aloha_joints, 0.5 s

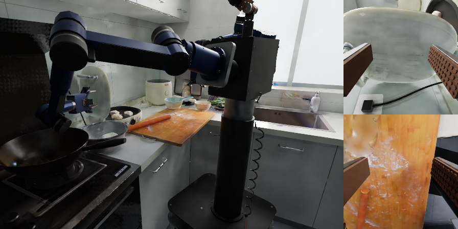R joints 14 47 -108 -75 -79 -25, 369 -202 188, 1 0 -100, -97 -24 0, 71. L joints 54 8 -82 -48 -72 55, 530 467 244, 57 -82 -9, -8 5 -100, 67. Camera -453 883 490, 66 -68 -32, -71 -70 0
[0.941, 0.147, -1.429, -0.837, -1.248, 0.957, 0.89, 0.243, 0.812, -1.881, -1.302, -1.380, -0.433, 0.95]

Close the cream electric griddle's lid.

[0.836, 0.347, -1.117, -1.020, -1.417, 0.791, 0.90, 0.243, 0.812, -1.881, -1.302, -1.380, -0.433, 0.96]
